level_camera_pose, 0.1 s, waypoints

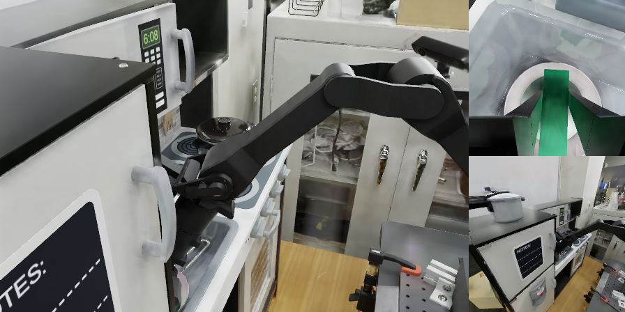R -143 502 476, -54 84 -2, -4 0 100, 25. Camera 477, 0 50 87, 100 0 0
R464625369446584498496500600025

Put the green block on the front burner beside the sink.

R469614374436577503503499600000
